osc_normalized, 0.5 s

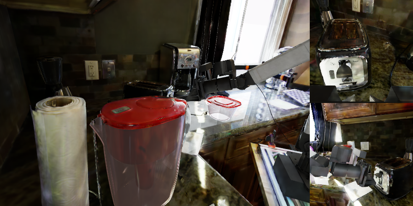R 444 -154 134, 92 -20 -35, -20 -98 3, 27. Camera 343 607 401, 31 -88 -37, -93 -35 4

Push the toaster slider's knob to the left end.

[0.142, -0.043, -0.215, -0.003, -0.081, -0.045, 0.26]
